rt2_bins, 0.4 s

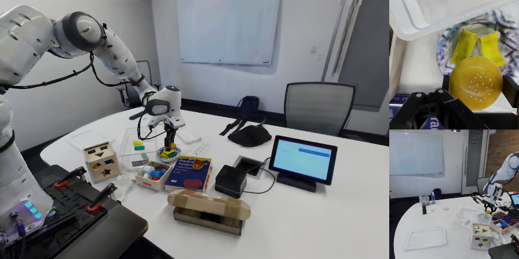R 633 -33 101, 2 18 -98, 93 35 8, 67. Camera -60 -638 660, 75 48 -45, 52 -85 -4

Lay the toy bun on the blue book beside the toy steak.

0 109 96 129 125 127 138 179
